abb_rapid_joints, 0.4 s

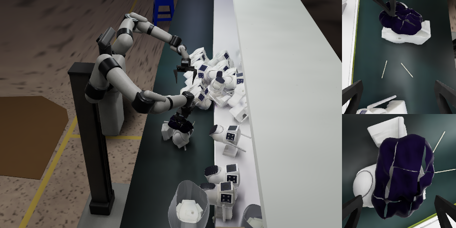R joints -65 31 -76 -95 -9 -20 -65, 363 43 169, -23 28 -93, 35 92 19, 89. L joints -56 93 -60 -113 34 -6 -67, 357 259 276, 0 -61 -80, -100 -1 0, 89. Camera 477 -1533 1278, -9 82 -56, 99 11 0
T_ROB_R: MoveAbsJ [-64.6,31.5,-75.6,-94.8,-9.1,-19.9,-65.3], vmax, fine, tool0;
T_ROB_R: g_MoveTo 88.8;
T_ROB_L: MoveAbsJ [-55.7,92.5,-59.9,-112.6,34.3,-5.8,-66.7], vmax, fine, tool0;
T_ROB_L: g_MoveTo 89.3;

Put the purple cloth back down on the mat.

T_ROB_R: MoveAbsJ [-64.9,32.7,-75.4,-96.3,-7.1,-18.6,-64.7], vmax, fine, tool0;
T_ROB_R: g_MoveTo 90.0;
